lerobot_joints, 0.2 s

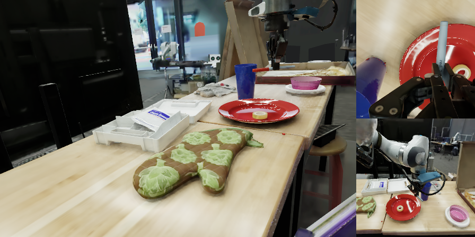R joints -16 -17 2 -137 0 120 -71, 432 -109 155, -2 0 -100, -83 56 2, 11. Camera -78 585 270, 82 -47 -32, -52 -85 -9
{"j1.pos": -16.4, "j2.pos": -16.9, "j3.pos": 2.2, "j4.pos": -137.1, "j5.pos": 0.3, "j6.pos": 119.6, "j7.pos": -71.0, "grip.pos": 13}

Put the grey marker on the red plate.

{"j1.pos": -14.9, "j2.pos": -17.6, "j3.pos": 4.5, "j4.pos": -141.5, "j5.pos": 1.1, "j6.pos": 124.0, "j7.pos": -65.8, "grip.pos": 0}
